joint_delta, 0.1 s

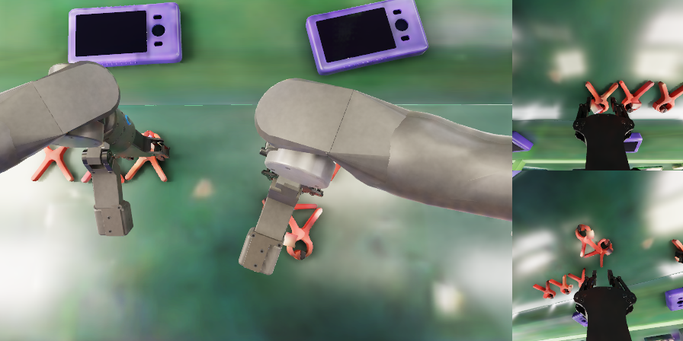R joints 98 14 -123 -88 9 -2 60, 383 -52 85, -3 -1 -100, 35 94 -2, 27. L joints -90 32 127 -77 23 -37 -44, 442 191 21, 1 -1 -100, 2 100 -1, 47. Camera 301 -3 696, 17 1 -99, 0 -100 -1

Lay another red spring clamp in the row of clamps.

R492496494506495503489499 L500500500500500500500501
